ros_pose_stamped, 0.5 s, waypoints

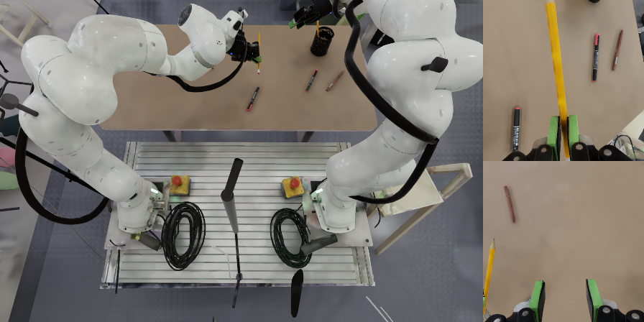R 615 -234 211, 14 63 -77, 49 -71 -50, 40. L 476 -80 174, 19 -66 -72, -18 -75 64, 6. Camera -254 -18 960, 36 0 -93, 0 -100 0
right_pose: {position: {x: 0.6149, y: -0.2337, z: 0.2114}, orientation: {x: -0.914, y: -0.219, z: -0.148, w: 0.308}}
right_gripper: {position: 0.0396}
left_pose: {position: {x: 0.4759, y: -0.0800, z: 0.1740}, orientation: {x: 0.927, y: -0.049, z: 0.122, w: 0.352}}
left_gripper: {position: 0.0063}

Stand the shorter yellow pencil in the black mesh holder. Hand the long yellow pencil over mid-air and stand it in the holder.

right_pose: {position: {x: 0.5789, y: -0.1142, z: 0.2193}, orientation: {x: -0.922, y: -0.131, z: 0.070, w: 0.358}}
right_gripper: {position: 0.0401}
left_pose: {position: {x: 0.4760, y: -0.0799, z: 0.1741}, orientation: {x: 0.927, y: -0.049, z: 0.122, w: 0.352}}
left_gripper: {position: 0.0000}
